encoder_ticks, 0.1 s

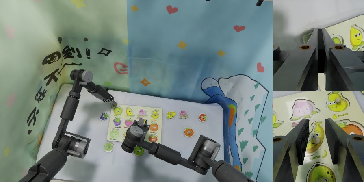R joints -48 110 24 -75 -12 104 79, 501 14 57, 65 -19 -74, -28 -96 0, 22. L joints -131 -98 101 -64 -31 97 -4, 615 189 24, 0 -50 -87, -26 -84 48, 0. Camera -11 32 1316, 49 2 -87, 7 -100 1
1500,3304,2321,1193,1911,3231,2946,22,552,936,3194,1320,1697,3153,1998,0

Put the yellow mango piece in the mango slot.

1499,3300,2349,1190,1910,3232,2930,24,552,936,3194,1320,1696,3153,1998,0
